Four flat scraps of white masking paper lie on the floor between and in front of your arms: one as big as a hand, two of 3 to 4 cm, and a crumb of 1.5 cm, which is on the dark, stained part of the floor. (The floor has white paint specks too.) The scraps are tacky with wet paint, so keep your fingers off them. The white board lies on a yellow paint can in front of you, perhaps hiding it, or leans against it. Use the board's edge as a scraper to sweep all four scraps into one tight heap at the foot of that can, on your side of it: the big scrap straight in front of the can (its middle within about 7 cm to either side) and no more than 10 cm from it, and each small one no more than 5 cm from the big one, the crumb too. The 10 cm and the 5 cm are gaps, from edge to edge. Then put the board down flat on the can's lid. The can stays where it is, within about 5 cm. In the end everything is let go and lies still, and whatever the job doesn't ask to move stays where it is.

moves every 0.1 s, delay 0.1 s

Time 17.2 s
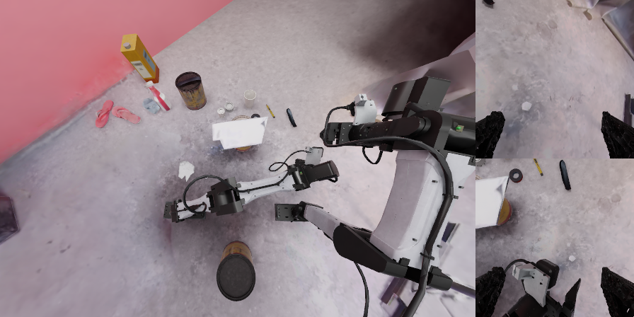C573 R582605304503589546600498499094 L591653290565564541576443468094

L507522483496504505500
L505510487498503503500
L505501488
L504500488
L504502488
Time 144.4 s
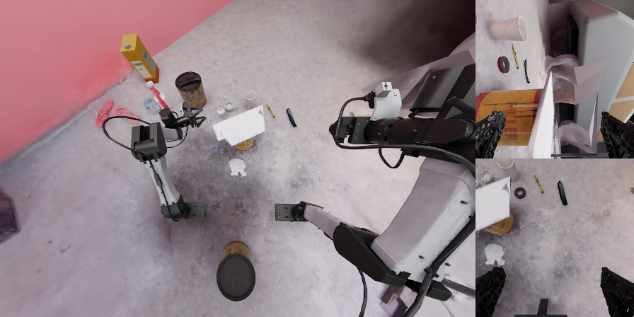C573 R581591302504583556600495499094 L448665370589502545505400494093

L505483496500504500500
L505483496500504500500
L504485496500504500500
L503491497
L502498498
L502504499
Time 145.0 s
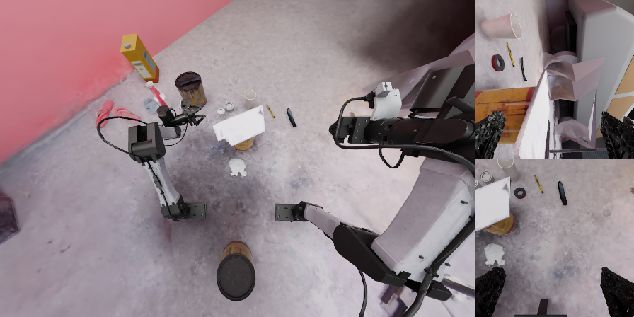C573 R581591302504583556600495499094 L448660370591501542505400492093

L501504499
L500503500
L500502500
hold
hold
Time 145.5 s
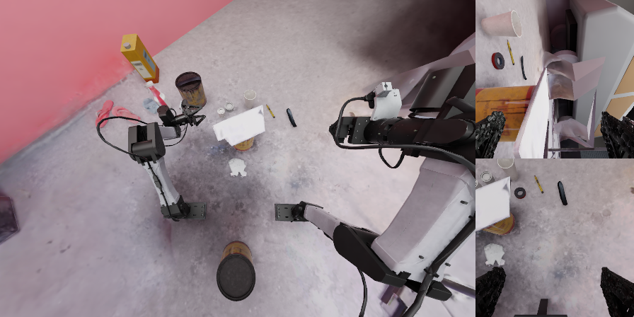C573 R581591302504583556600495499094 L448660369591502542505400494093

hold
L500502500
hold
hold
hold
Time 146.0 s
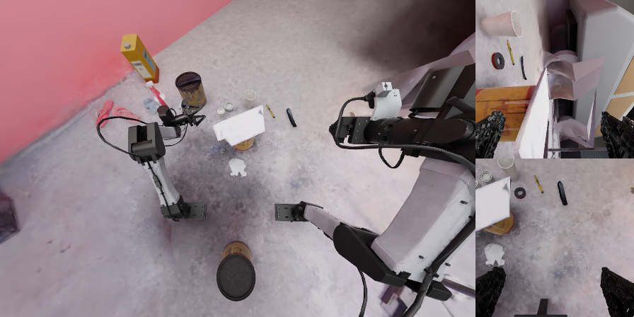C573 R581591302504583556600495499094 L448660369591502542505400494093

hold
hold
hold
hold
hold
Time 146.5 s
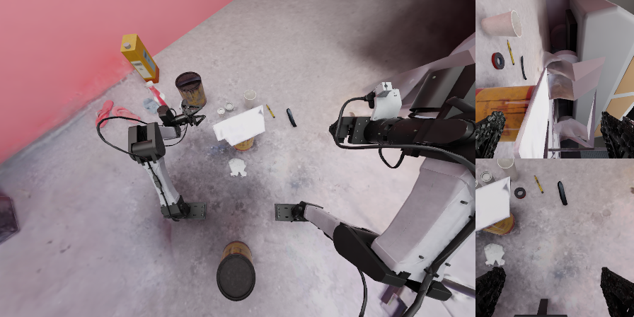C573 R581591302504583556600495499094 L448660369591502542505400494093

done
